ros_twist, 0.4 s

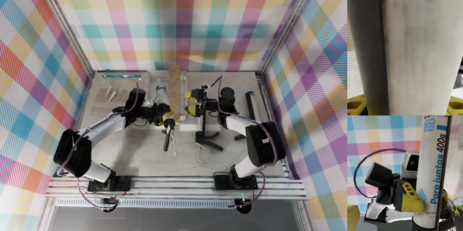R 316 -71 248, 16 99 -2, -3 -2 -100, 89. L 272 11 201, 10 -90 -43, 21 -41 89, 49. Camera -189 -9 980, 51 0 -86, -1 -100 -1

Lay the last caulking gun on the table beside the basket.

right_twist: {linear: {x: -0.002, y: 0.000, z: 0.001}, angular: {x: 0.00, y: -0.01, z: 0.00}}
right_gripper: {position: 0.090}
left_twist: {linear: {x: 0.003, y: -0.008, z: 0.032}, angular: {x: -0.08, y: -0.11, z: -0.04}}
left_gripper: {position: 0.005}
